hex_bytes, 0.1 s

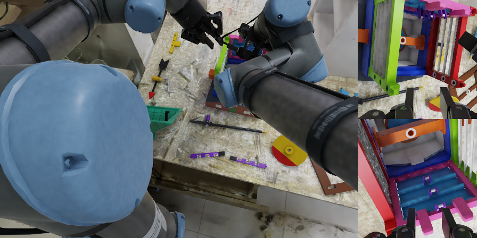R 165 611 512, 1 89 46, -85 -23 46, 27. L 38 561 490, 53 85 -7, 84 -53 -13, 27. Camera 885, -12 91 40, 99 13 0

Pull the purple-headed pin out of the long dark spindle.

8387F17E17D583586AB217E38037F78237F48EAAFC
